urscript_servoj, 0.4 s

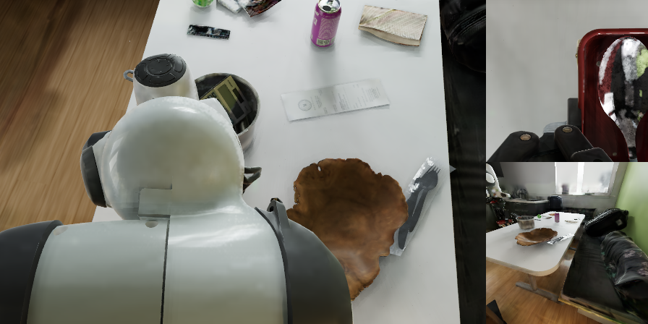R joints 11 17 23 -131 -15 147 32, 437 303 116, 1 -2 -100, -24 97 -3, 52. Camera 133 -4 959, 42 26 -87, 53 -85 1
servoj([0.1923, 0.2944, 0.4080, -2.2792, -0.2656, 2.5620, 0.5512])
rq_move(105)

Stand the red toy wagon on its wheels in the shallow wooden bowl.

servoj([0.0171, 0.2173, 0.3492, -2.3641, -0.2199, 2.6061, 0.2685])
rq_move(222)
